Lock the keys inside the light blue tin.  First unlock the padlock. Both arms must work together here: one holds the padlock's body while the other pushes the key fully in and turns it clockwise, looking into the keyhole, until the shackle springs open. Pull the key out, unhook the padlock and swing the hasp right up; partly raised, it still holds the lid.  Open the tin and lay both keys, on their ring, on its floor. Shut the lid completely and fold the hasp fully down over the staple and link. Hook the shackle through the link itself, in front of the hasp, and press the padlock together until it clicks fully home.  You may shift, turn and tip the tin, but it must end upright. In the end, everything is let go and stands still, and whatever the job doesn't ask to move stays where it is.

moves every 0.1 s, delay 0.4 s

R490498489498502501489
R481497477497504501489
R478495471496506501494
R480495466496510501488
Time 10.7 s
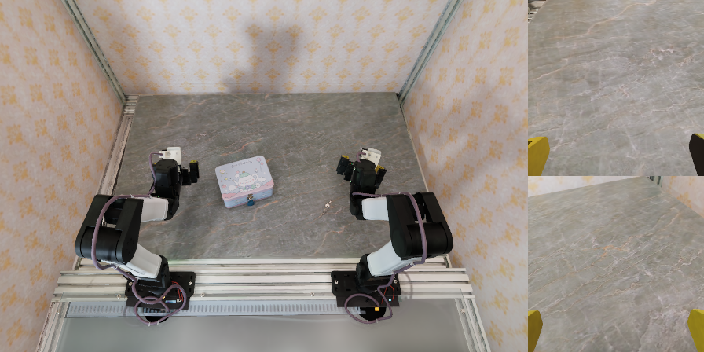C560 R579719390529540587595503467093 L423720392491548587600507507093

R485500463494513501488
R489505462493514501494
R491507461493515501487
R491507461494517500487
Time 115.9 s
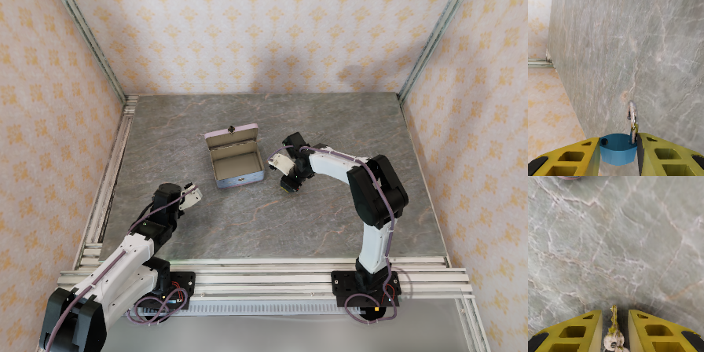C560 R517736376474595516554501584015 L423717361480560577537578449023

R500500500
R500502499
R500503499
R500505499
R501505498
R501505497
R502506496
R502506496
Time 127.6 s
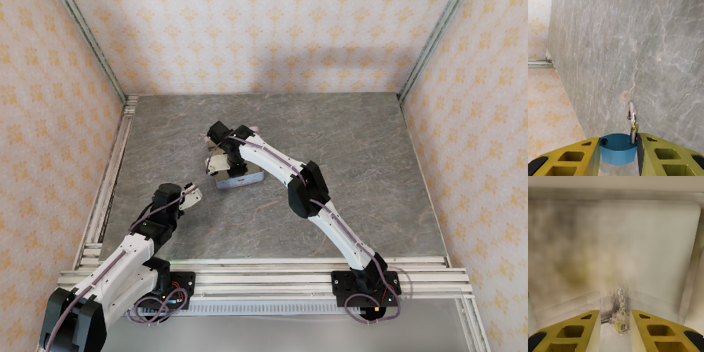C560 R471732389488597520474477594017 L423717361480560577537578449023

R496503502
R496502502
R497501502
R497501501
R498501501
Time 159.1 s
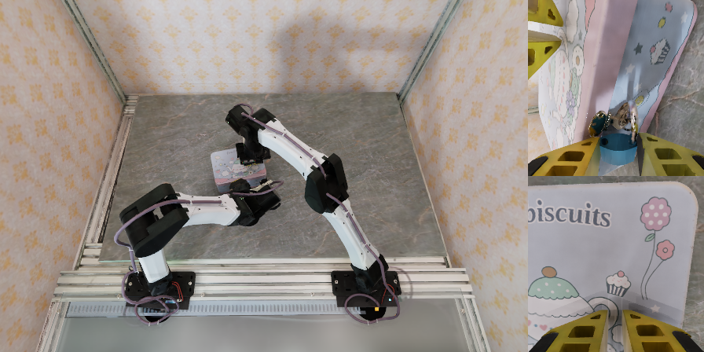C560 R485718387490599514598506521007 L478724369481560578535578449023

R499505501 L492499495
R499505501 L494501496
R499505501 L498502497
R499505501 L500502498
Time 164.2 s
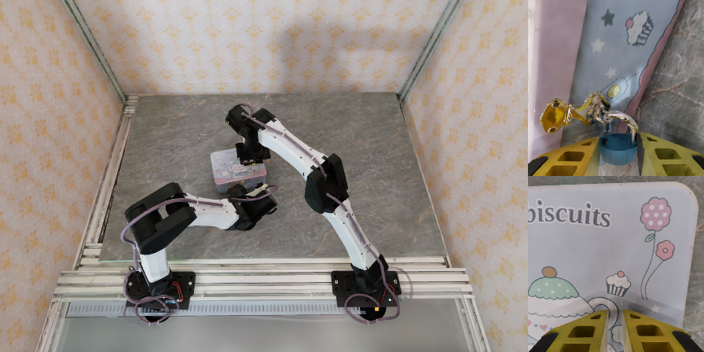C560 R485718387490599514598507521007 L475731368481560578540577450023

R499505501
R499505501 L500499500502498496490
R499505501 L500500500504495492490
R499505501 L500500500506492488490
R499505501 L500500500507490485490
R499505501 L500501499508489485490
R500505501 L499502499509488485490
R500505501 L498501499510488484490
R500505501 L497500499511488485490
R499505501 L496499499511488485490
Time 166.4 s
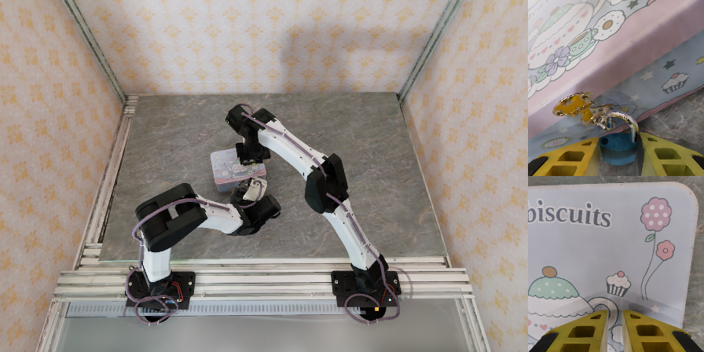C560 R485718387490598514598507521007 L480731370485551585588547488023

R500505501 L491499500512488486490
R500505500 L490499499512489485490
R500505500 L491499499512489485490
R500505500 L490499499512489486490
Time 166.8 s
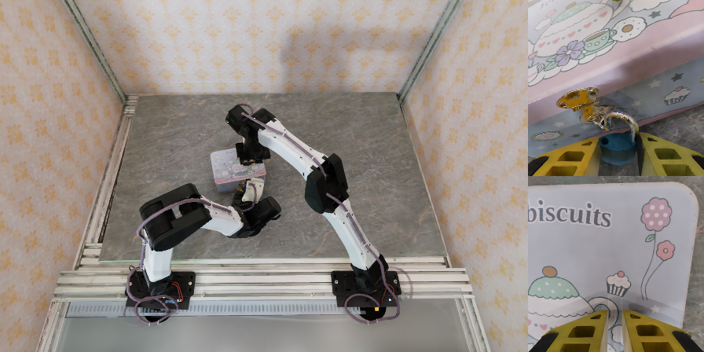C560 R485718387490598514598507521007 L481731371485546587595533498023

R500505500 L490499499511490488490
R500505500 L489499500510491490490
R500505500 L489499500509492491490
R500505500 L489499499507493494490
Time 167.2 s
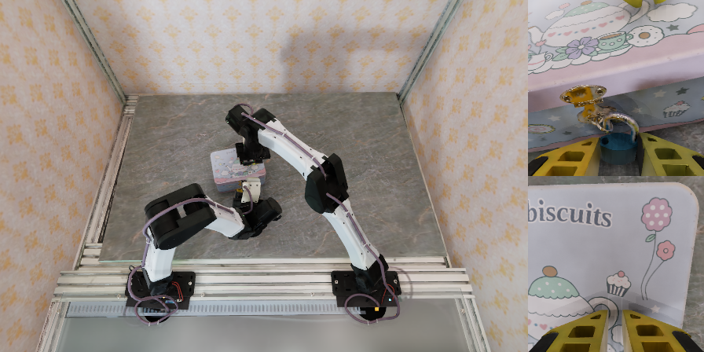C560 R485718387490598514598507521007 L481731372485542590598517508023

R501505500 L488499498505494497490
R501505500 L488500497504495500490
R500505500 L488500497504496501490
R500505500 L487500497504496502490
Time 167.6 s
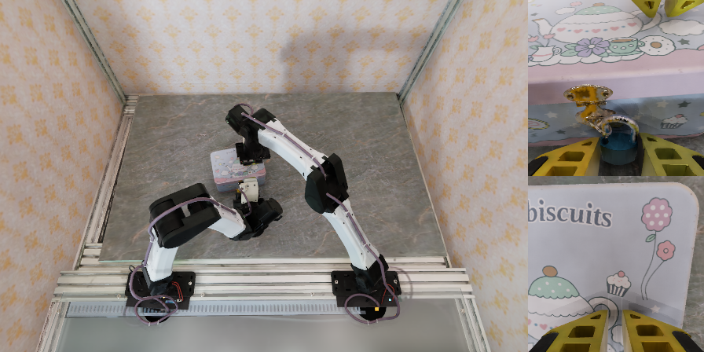C560 R485718387490598514598507521007 L482731373485538591599504514023

R501505500 L487500497504496502490
R501505500 L488500497503496503490
R501505500 L489500497502497503490
R502505499 L492501498501498503490
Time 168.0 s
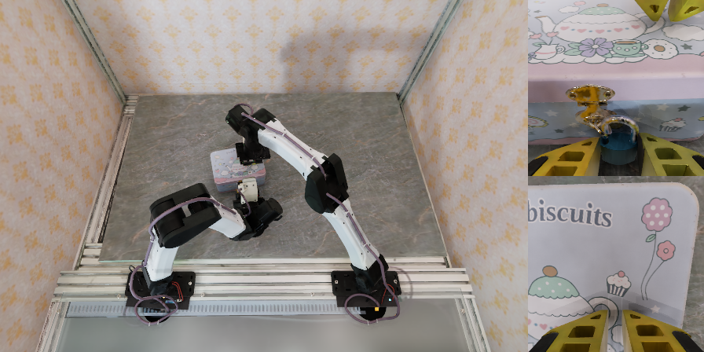C560 R484718387490598514598507521007 L482731373485538591599501516023

R503505498 L495501498
R504505499
R504505499 L502501500
R504505498 L503502500
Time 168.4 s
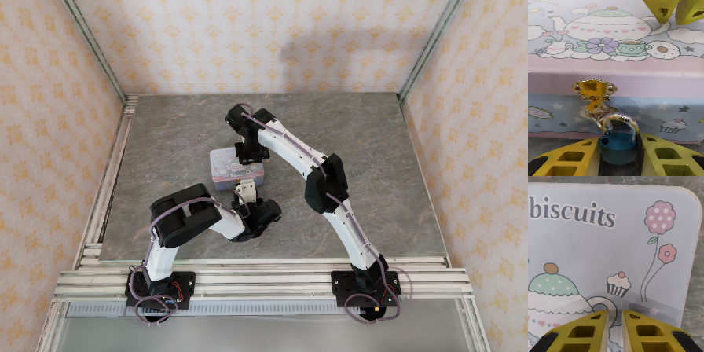C560 R484718387488598515597508521007 L480730373482535592598501518023

R504505498 L503502500
R504505498 L503502500
R504505498 L503502500
R504505498 L503502500
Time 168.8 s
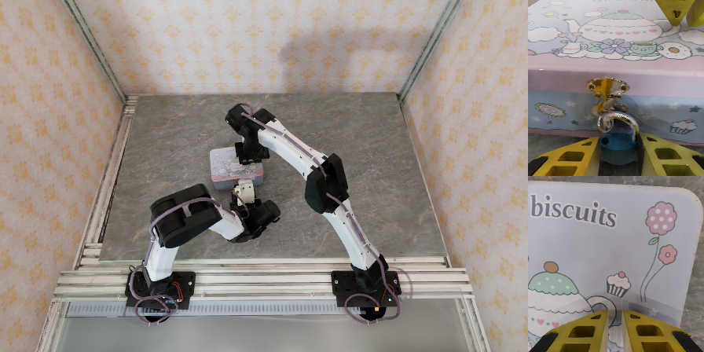C560 R483718387488598515597509521007 L478730373480533592598502520023

R504505498 L503502500
R504505498 L503502500
R504505498 L503502500
R504505498 L502501500
R504505498
R504505498
R504505498
R504505498
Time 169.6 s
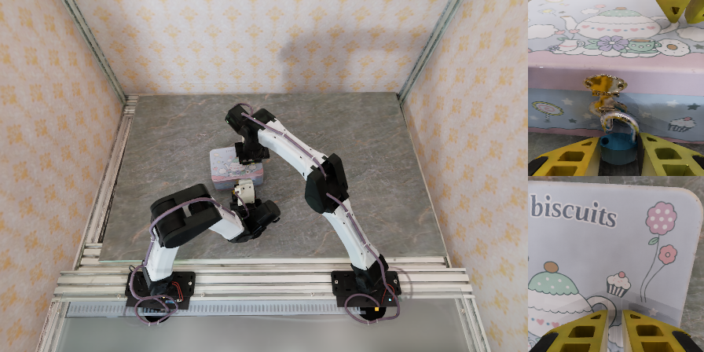C560 R483718387488598515597509521007 L479731372481534592598502520023

R504505498
R504505498
R504505498
R504505498 L500499500501501500490
R504505498 L499500499
R504505498 L497501499501503500490
R504505498 L495501499502504499490
R505505498 L493501499502504499490
R504505499 L494499501502504498490
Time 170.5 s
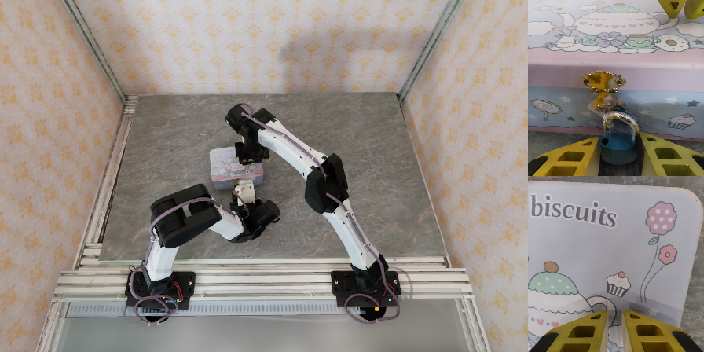C560 R483718387488598515597509521007 L479731372481535592598503519023

R504505498 L496499500501503499490
R504505498 L497499501
R504505498 L497499501
R504505498 L497499501
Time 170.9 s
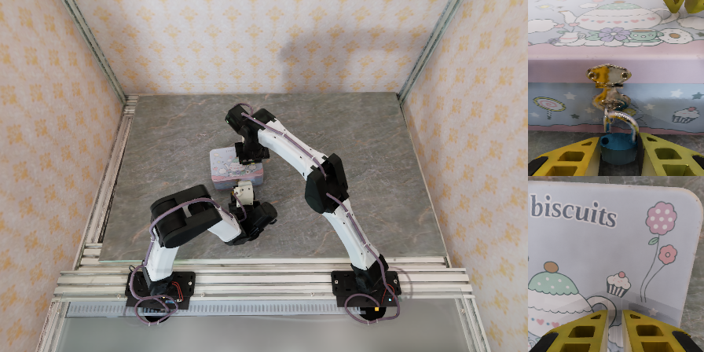C560 R483718387488598515597509521007 L478732372484534593599504516023

R504505498 L497499501
R504505498 L496499501
R504505498 L497499501
R504505498 L497499501
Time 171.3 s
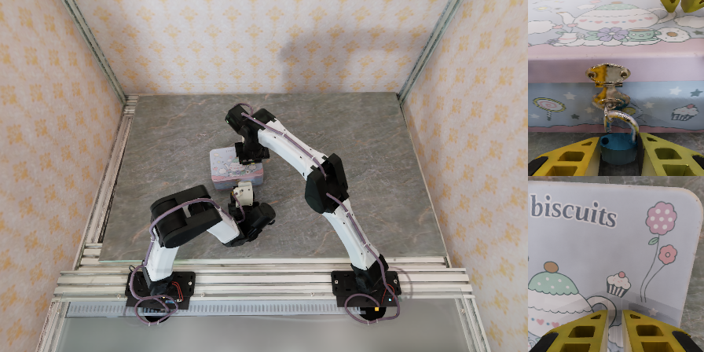C560 R483718387488598515597509521007 L478732371485534593599504514023

R504505498 L498499500
R504505498
R504505498
R504505498
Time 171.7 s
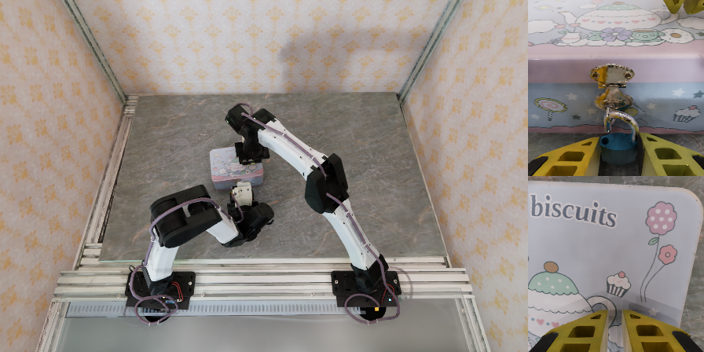C560 R483718387488598515597509521007 L478732372486533593599503514023

R505505498
R505505498
R504505498
R504505498
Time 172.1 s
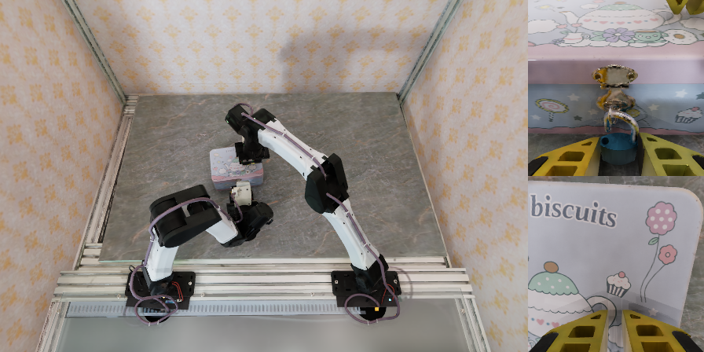C560 R483718387488598515597509521007 L477732372487533593599502513023

R504505498 L499499500
R504505498 L498498501500501500490
R504505498 L498498502
R504505498 L497499503
R504505498 L500498504
R504505498 L501498505
R504505498 L502498505
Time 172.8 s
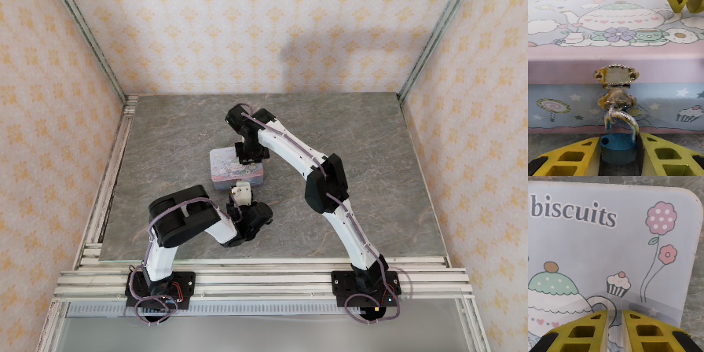C560 R483718387488598515597509521007 L477732372487534593599503513023

R504505498 L502499506
R504505498 L502498505501500497490
R504505499 L503498504501500497490
R504505498 L504499503501500497490
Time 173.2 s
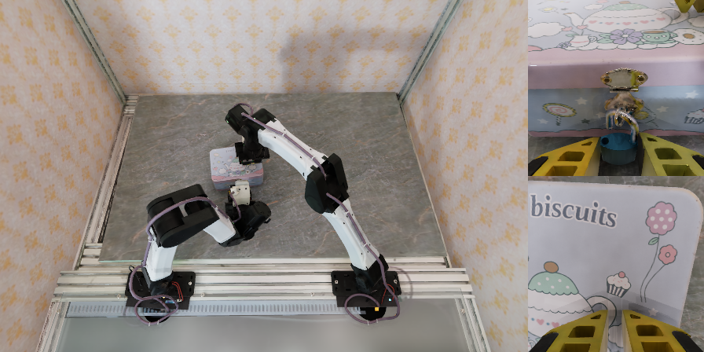C560 R483718387488598515597509521007 L476732372487535593599505512023

R504505498 L504499503501500497490
R504505498 L504499503501500497490
R505505499 L504498503502500497490
R505505498 L504498503501500497490
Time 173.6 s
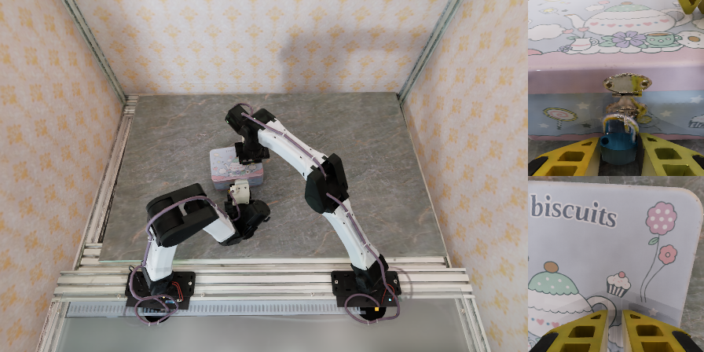C560 R483718387488598515597509521007 L475732373486535593599505513023

R504505498 L504499502
R504505498 L503498502
R504505498 L503498502
R504505498 L502498502
R504505498 L502499502
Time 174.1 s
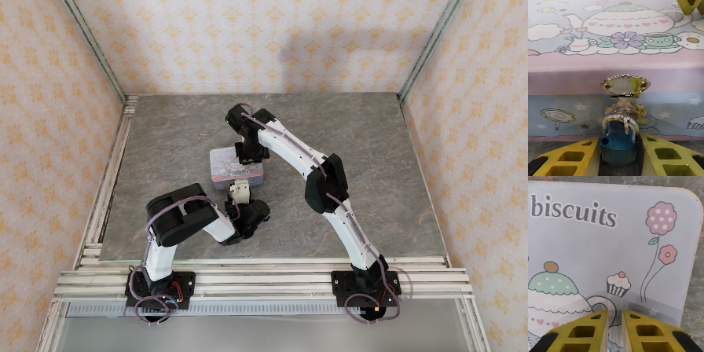C560 R483718387488598515597509521007 L476732373487535593599504512023

R504505498 L502499501
R504505498 L502499501
R504505498
R504505498
R504505498
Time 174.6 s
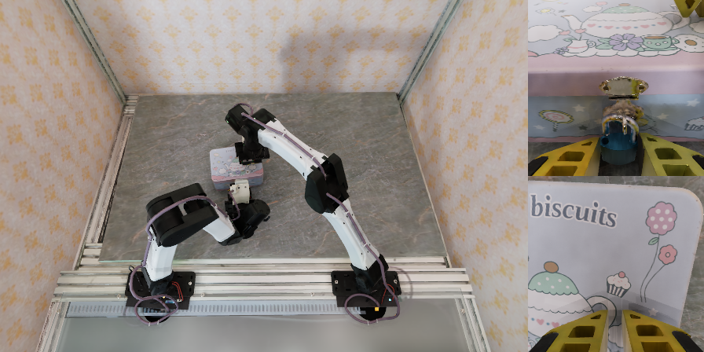C560 R483718387488598515597509521007 L476731373488535593599503512023

R504505498 L499502499
R504505498 L499502499
R504505498 L498502499
R504505498 L498501499
